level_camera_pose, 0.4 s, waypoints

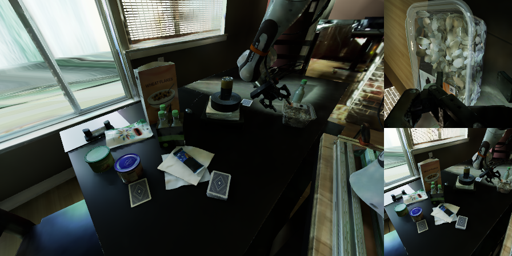R 464 401 704, 64 69 -34, -61 73 32, 72. Camera 463, -2 59 81, 100 4 0
R616600426564569466439573532072

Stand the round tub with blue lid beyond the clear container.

R616600426564569466439572533088
